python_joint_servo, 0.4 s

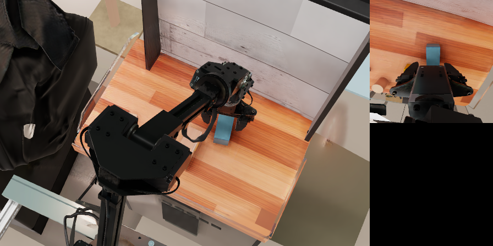R joints -7 19 21 3 51 -22, 317 -50 62, -1 1 -100, 20 -98 -1, 50. Camera -17 -130 887, 33 16 -93, 42 -91 0
arm.servo_j([-0.119, 0.332, 0.358, 0.045, 0.895, -0.376])
arm.gripper.move(0.050)

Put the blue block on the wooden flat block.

arm.servo_j([-0.119, 0.347, 0.358, 0.045, 0.870, -0.380])
arm.gripper.move(0.052)
